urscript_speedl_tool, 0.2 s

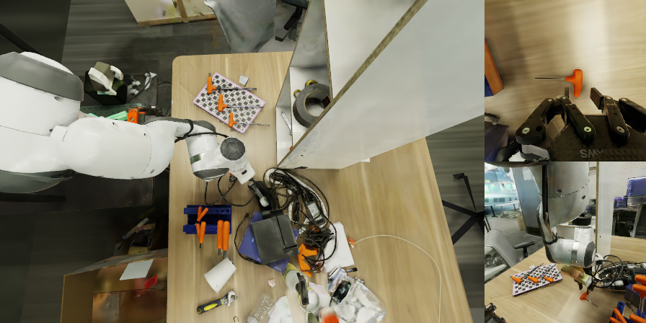R -30 905 161, -2 100 0, 14 0 99, 40. Camera 947, 0 98 21, 100 0 0

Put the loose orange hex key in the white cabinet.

speedl(in_tool([0.000, 0.000, 0.000, 0.01, -0.01, -0.01]), a=5)
rq_move(129)
